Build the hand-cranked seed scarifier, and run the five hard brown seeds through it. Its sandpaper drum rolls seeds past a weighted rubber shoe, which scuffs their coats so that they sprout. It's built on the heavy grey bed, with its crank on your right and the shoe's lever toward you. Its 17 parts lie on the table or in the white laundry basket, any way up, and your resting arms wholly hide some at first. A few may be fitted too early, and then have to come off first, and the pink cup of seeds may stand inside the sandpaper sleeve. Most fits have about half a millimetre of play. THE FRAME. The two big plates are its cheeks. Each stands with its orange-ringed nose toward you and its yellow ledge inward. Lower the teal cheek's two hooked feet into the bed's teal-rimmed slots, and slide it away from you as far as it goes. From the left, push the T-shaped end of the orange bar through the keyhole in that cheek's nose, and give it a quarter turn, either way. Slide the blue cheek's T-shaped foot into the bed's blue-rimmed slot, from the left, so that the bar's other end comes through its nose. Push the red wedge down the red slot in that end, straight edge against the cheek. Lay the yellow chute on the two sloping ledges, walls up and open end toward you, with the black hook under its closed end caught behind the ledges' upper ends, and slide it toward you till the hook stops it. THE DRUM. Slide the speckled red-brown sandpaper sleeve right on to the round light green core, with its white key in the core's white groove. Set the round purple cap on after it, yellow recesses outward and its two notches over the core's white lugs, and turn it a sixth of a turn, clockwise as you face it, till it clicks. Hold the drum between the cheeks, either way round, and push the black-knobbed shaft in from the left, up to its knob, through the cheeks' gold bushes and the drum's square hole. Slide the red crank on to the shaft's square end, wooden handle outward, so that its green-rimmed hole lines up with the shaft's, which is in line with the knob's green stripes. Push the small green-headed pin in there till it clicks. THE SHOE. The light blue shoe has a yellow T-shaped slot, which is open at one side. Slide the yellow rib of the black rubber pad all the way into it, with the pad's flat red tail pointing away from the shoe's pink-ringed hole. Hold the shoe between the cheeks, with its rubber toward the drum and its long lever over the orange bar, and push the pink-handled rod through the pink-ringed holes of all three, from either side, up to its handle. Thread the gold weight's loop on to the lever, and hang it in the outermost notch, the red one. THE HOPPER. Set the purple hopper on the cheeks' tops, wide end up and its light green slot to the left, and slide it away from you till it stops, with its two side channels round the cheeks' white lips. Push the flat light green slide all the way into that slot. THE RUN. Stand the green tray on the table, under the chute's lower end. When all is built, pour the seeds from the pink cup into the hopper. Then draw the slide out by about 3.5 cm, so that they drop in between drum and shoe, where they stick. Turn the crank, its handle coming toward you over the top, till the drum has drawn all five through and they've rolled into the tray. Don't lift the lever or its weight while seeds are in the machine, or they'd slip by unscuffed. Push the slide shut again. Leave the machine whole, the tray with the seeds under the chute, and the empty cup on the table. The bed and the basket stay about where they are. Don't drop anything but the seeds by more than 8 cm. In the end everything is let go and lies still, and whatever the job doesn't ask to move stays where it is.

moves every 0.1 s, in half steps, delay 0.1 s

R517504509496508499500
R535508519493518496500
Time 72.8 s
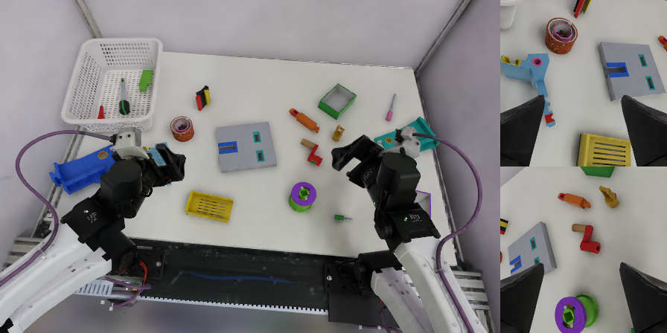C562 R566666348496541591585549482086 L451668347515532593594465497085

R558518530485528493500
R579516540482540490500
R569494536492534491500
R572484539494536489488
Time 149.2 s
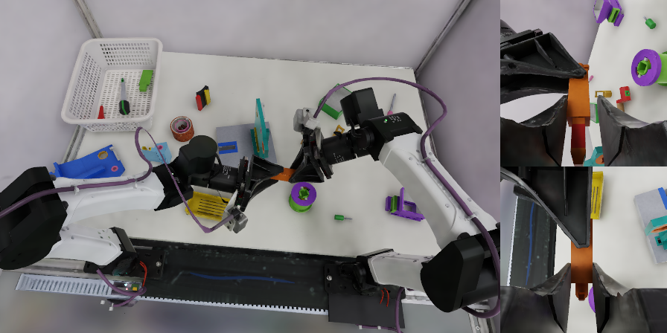C562 R523656330413548493504521598022 L519658327598517488481596480031

L507494516500492500500
L507494516500492500500
L506494514500492500500
L506492514500492500500
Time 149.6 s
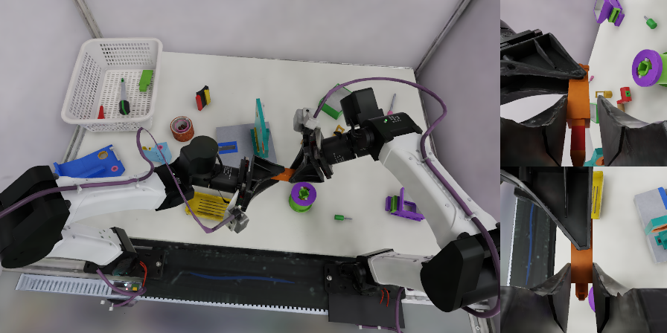C562 R523656330413548493504521598022 L520658327598517488481596480031

L506494514500492500500
L503492511
L501494507
L500494503
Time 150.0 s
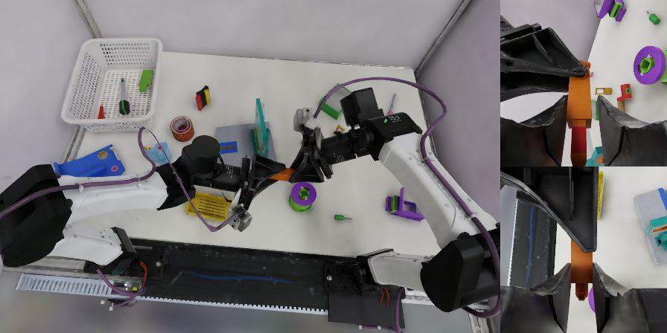C562 R523656330413548493504521598022 L520658329598517491481596479031

L500494500
L501494499
L500494497
L500496497
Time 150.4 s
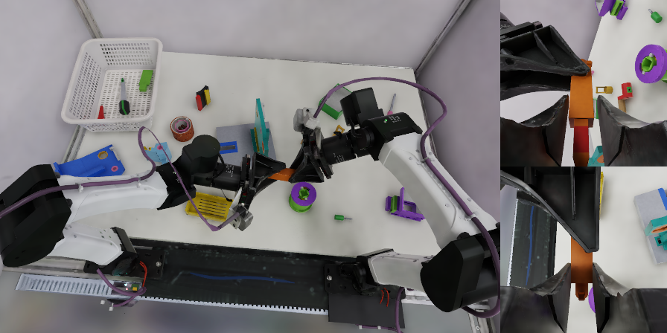C562 R523656330413548493504521598022 L521657329598517492481596479031

hold
hold
L499498499501502499469
L499498499501502499469
L499500499500502500479
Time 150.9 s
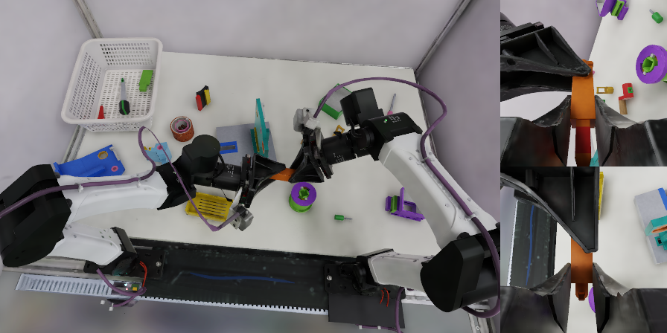C562 R523656330413548493504521598022 L521657329598517492481596479022

L500500497501502499479
L500500497500502500479
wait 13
R500500500501500499536
R500500500501500499536
R500500500501500499533
L500496506
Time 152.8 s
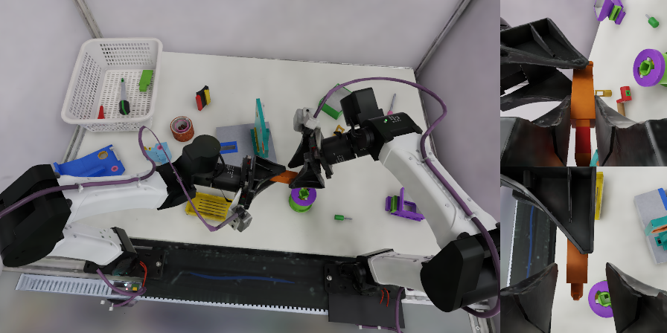C562 R523656330413548493504521598056 L521658328598518488480596478022

L500496508503494497490
L498496510503494497490
L498496510503494497490
R513494502 L498496510504494499490
R525488503 L500496508
R533484502 L500498506
